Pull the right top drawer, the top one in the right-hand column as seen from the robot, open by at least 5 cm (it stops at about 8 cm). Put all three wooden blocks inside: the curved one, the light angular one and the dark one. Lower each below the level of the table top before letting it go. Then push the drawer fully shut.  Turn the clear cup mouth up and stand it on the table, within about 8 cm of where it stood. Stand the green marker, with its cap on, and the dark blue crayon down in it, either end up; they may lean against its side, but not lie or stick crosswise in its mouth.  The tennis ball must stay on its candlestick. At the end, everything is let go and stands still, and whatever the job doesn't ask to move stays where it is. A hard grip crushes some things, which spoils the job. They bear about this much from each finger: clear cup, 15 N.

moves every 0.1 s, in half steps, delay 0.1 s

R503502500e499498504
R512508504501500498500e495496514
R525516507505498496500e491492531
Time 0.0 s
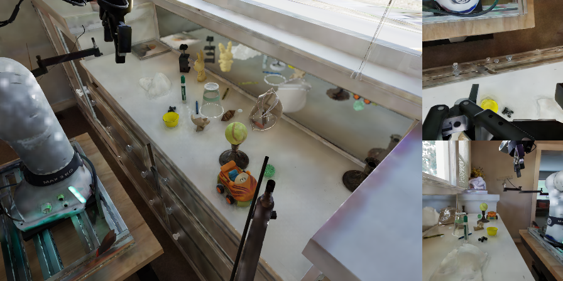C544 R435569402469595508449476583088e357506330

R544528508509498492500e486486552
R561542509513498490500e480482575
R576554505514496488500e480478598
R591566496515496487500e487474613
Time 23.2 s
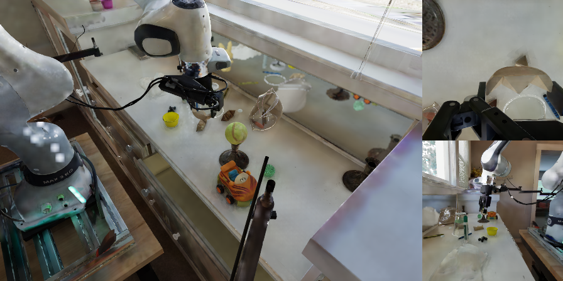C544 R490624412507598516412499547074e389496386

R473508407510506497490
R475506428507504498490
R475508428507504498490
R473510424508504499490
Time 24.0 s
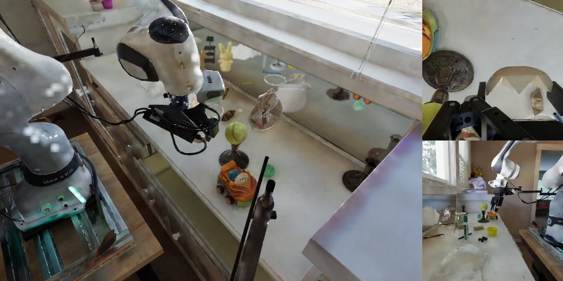C544 R488624387511596526415496552074e385495382

R472520421507506500490
R471524410510508500490
R469528406510508500490
R470528417510508500490
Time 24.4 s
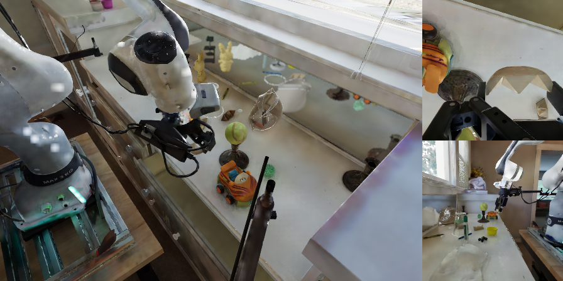C544 R486626375514594530416495554074e386494380

R471534420510508500490
R471540420510508500490
R472538434509506502490
R472546431509508502490
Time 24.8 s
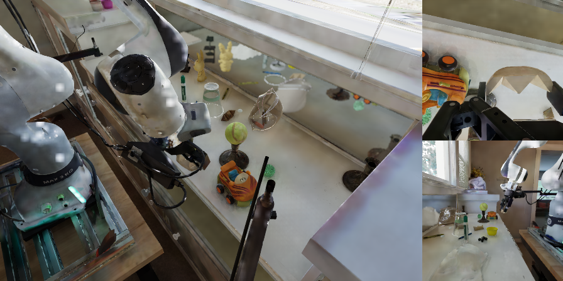C544 R483627363517593533418495557074e388494377

R472550428507508500490
R470554427507510500490
R475562421507512500490
R479568416506514499490
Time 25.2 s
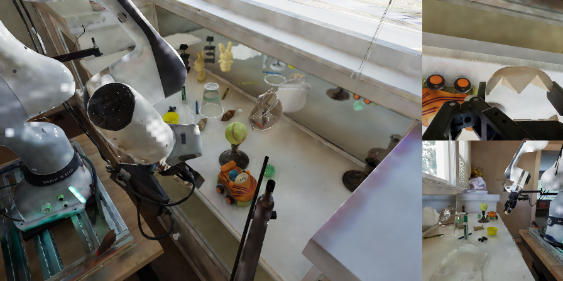C544 R481631352521591536420494560074e393493372

R484568422506514499490
R499574429504514498490
R514578432501516498490
R536586452497520498490
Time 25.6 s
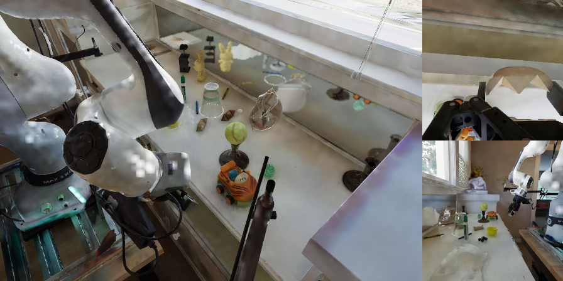C544 R480637341527589537425496566074e401493364

R554592468496522499490
R539578485496516502490
R542584502495512504490
R544590511495512504490
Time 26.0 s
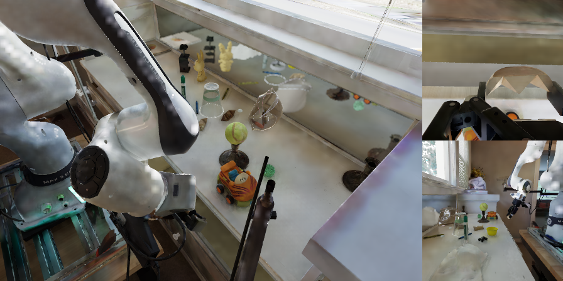C544 R487644335535588533432500573074e411495354

R536582512494510505490
R528594519495506506490
R523604523497502508490
R515608524497502510490
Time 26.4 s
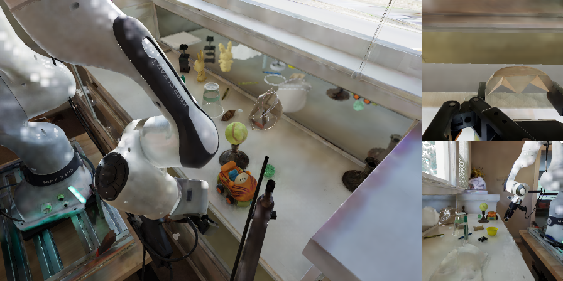C544 R495652337539587530435503576074e421499347

R510612523497500510490
R506608522497500510490
R501604521497500510490
R492582517498498513490
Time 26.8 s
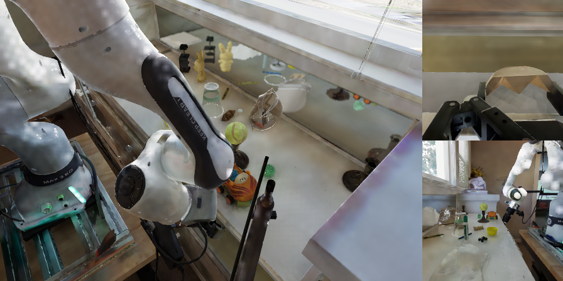C544 R500662339540587529436503577074e431506340

R484562511498498513490
R480546507496498512490
R475536506496498512490
R472530507494500511515
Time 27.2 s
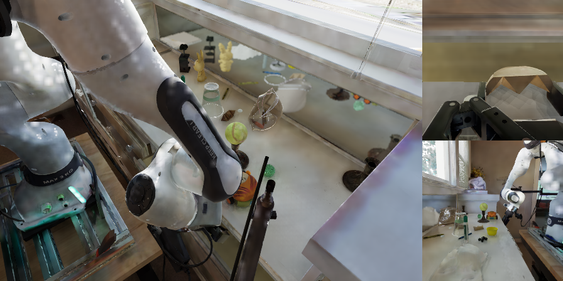C544 R502667340540587530436503577074e437510336

R471530508496500512515
R476526509497498510515
R482520507500498507509
R490512503
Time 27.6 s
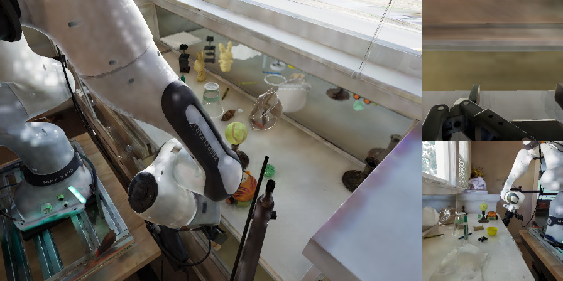C544 R499670341536589529436502576088e438511336

R497504498
R501498496
R502496494
R501496496
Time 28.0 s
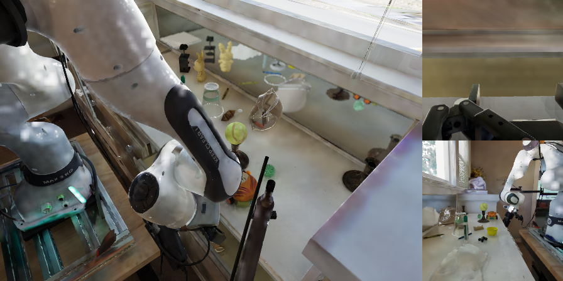C544 R498671341535589529435501576088e439512335

hold
hold
R489466492
R476434482
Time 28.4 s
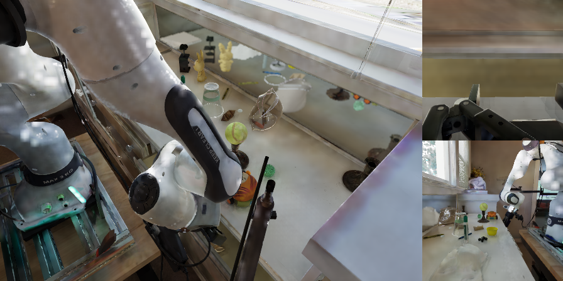C544 R499671341535589529435501576088e438512335

R462402474
R452378474
R452364484496502502500
R456360494492502507500
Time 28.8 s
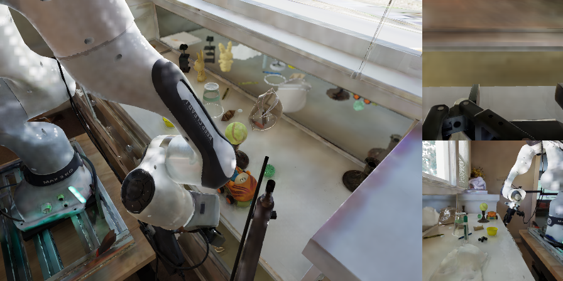C544 R497662336534590528435501576088e431505340

R467366510488502513500
R475376523487504518500
R481380531484504521500
R485384533483504522500
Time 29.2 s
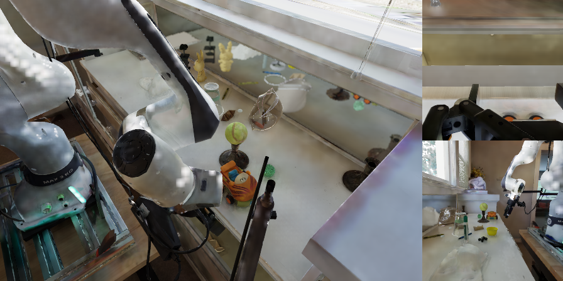C544 R496644334528593522435501576088e415496353

R486372532478504526500
R488362529474504531500
R485396516480504523500
R485434503488506513500
